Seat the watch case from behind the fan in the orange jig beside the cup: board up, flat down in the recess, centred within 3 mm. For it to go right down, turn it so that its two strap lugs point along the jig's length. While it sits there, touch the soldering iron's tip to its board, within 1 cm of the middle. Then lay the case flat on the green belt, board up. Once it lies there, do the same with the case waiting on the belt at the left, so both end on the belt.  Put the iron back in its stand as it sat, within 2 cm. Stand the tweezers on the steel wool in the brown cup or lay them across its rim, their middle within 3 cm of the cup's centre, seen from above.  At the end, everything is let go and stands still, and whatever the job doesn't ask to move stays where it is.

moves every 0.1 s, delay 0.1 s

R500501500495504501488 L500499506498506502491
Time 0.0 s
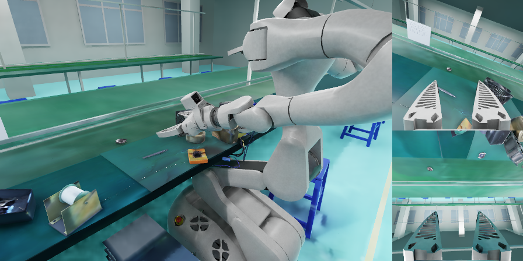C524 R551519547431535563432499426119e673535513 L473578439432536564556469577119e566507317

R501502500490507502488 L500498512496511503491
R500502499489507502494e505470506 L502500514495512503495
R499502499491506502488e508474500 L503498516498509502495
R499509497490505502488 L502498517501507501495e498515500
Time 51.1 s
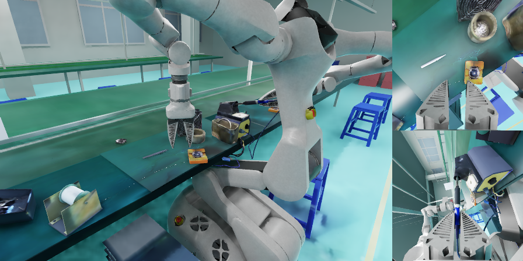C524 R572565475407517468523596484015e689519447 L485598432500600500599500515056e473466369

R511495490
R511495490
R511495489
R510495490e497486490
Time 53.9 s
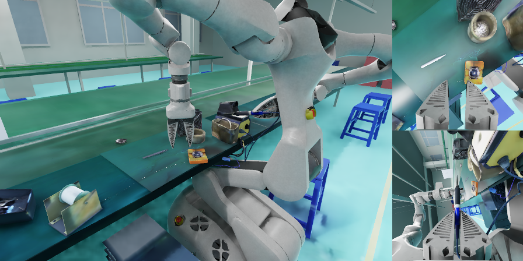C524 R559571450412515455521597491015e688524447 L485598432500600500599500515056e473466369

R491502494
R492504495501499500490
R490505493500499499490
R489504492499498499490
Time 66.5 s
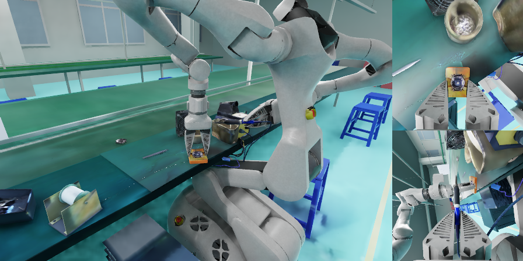C524 R549577442415517451524597491015e688530456 L501612440500600500599500512059e468464396

R499497499 L500501500500500500492
R499498499 L499500501500500500492
L500500501500500500492
L500500500500500500492
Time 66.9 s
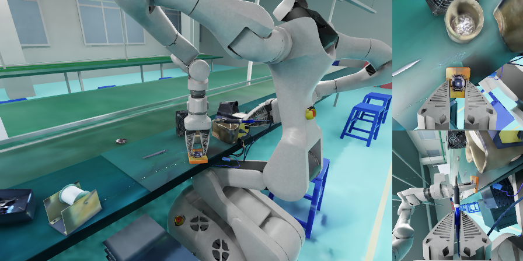C524 R549576441415516451524597491015e688530456 L501612440500600500599500512046e468463396

L500500500500500500492
L500500500500500500492
L501500500500500500492
L501500500500500500495
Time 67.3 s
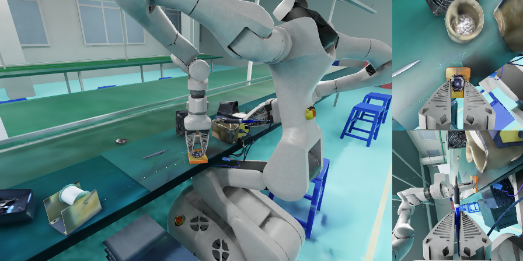C524 R548576441415516451524597491015e688530456 L501612440500600500599500512039e468463397

L501500500500500500495
L500498500500500500506
L500496500
L501495499
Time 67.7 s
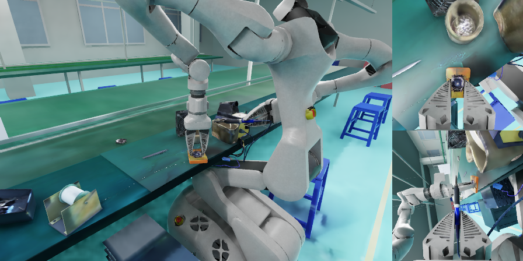C524 R548576441415516451524597491015e688530456 L501612440499600500599501512039e468463396

Re498504496 L501495498
Re498504495 L501495498
L502495498
L502496498
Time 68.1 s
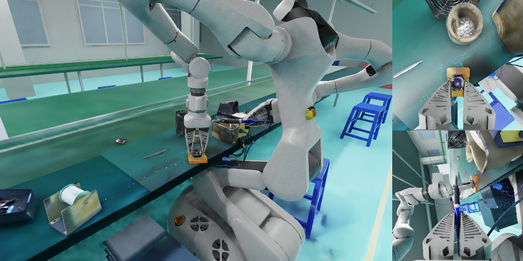C524 R548576441415516450524597491015e688530455 L501610440499600500599501512039e469462395

L501496498
L501496499
L502496499
L501496499
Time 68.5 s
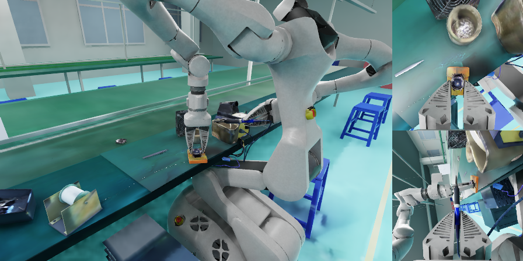C524 R548576441415516451524597491015e688531455 L501609440499600500599501512039e470461395

L501496499
L501496499
L501497499
L502497499
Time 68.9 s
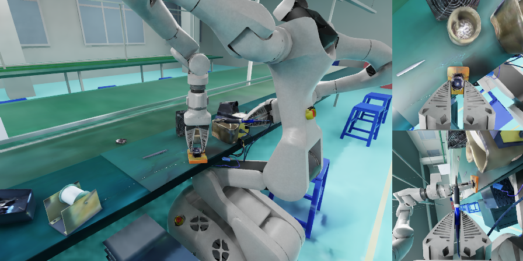C524 R548576441415516450524597491015e688531455 L501608440499600500599501512039e470460394

L502496499
L501496499
Re498504496 L501496499
Re498504496 L501497499
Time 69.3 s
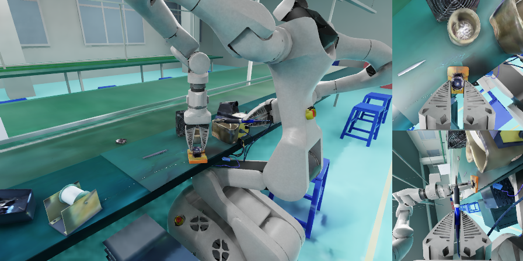C524 R548576441415516450524597491015e688531455 L501606440499600500599501512039e471459393

L502497499
L502497499
L501498499
L501499499
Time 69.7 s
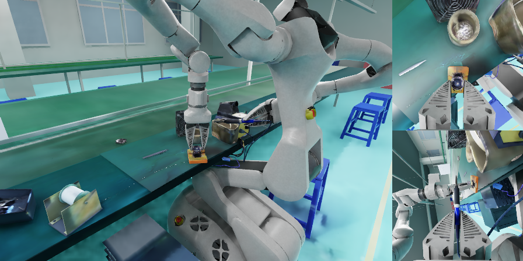C524 R548576441415516450524597491015e687531454 L501606440499600500599501512039e471458393

L501499499
hold
L501499499
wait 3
L499500502e500500500
L494502509502501500500e499501502
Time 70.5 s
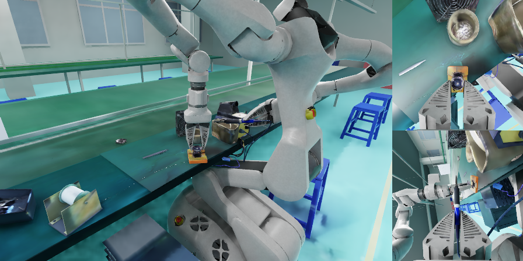C524 R548576441415516450524597491015e687531454 L501605440500600500599500512039e471458393

L487504518503502500500e499501506
L477506527504503500500e498502511
L470506535504504501500e498503515
L465506540504506501500e497504518
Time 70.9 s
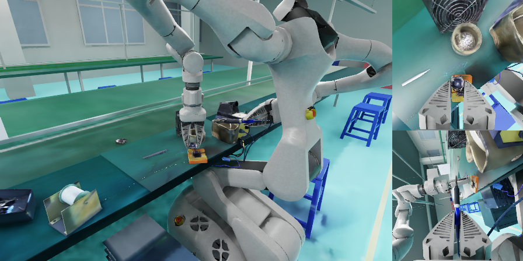C524 R548576441415516450524597491015e687531454 L495606449500600505600499509039e471458395

L461507541504507501500e497505520
L456506541504507501500e498505522
L452504541503507502500e498506523
L449502540502508502500e498508526
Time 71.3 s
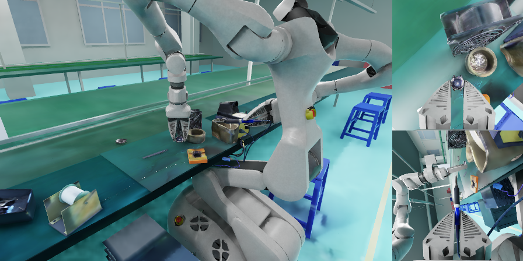C524 R548576441415516450524597491015e687531454 L479607467500599512600500499039e470460403

L448501536500507502500e498510527
L447499532498506503500e498512528
L448499526497505503500e498514528
L450498521496503502500e499515527
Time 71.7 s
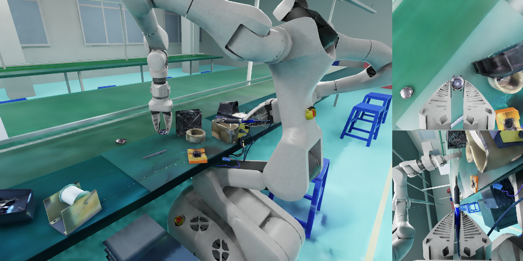C524 R548576441415516450524597491015e687531454 L458605483498599513599504489039e470463413

L452495517495501501500e500515527
L456494512495499501500e501516526
L461495508495498500500e501516524
L467494506495496500500e502516522
